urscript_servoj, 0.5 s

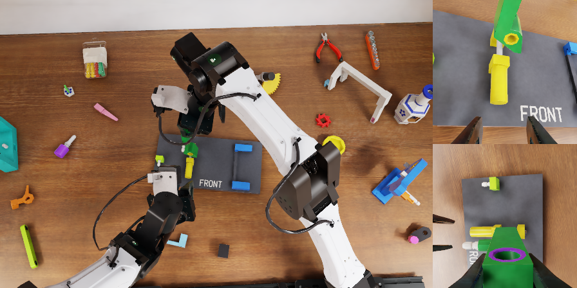R joints 36 137 140 -86 -19 -43, 365 80 157, -10 34 -94, 97 -16 -16, 28. L joints -38 69 11 22 -13 -31, 258 97 61, 74 -30 -60, -14 -94 31, 34. Camera 33 35 906, 36 -2 -93, -4 -100 1
servoj([0.6330, 2.3921, 2.4441, -1.4925, -0.3316, -0.7442]) # right
rq_move(179) # right
servoj([-0.6614, 1.2117, 0.1951, 0.3795, -0.2219, -0.5410]) # left
rq_move(162) # left

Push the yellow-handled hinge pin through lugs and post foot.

servoj([0.6330, 2.3921, 2.4430, -1.4925, -0.3313, -0.7442]) # right
rq_move(217) # right
servoj([-0.6358, 1.4387, 0.2287, 0.5681, -0.2234, -0.5016]) # left
rq_move(160) # left
